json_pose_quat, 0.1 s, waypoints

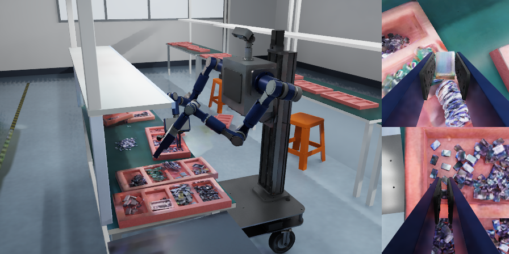R 356 -151 34, 5 41 -91, 99 -11 0, 7. L 546 65 104, 50 -27 -82, -46 -89 0, 26. Camera 940 1678 857, -32 -88 -34, -94 34 0
{"right": {"position": [0.356, -0.151, 0.034], "rotation": [0.140, -0.729, -0.651, -0.159], "gripper": 0.007}, "left": {"position": [0.546, 0.065, 0.104], "rotation": [0.073, 0.927, -0.227, 0.289], "gripper": 0.026}}

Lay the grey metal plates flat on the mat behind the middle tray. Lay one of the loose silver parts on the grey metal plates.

{"right": {"rotation": [0.138, -0.729, -0.651, -0.158], "gripper": 0.000}, "left": {"position": [0.554, 0.054, 0.103], "rotation": [0.078, 0.923, -0.243, 0.288], "gripper": 0.011}}
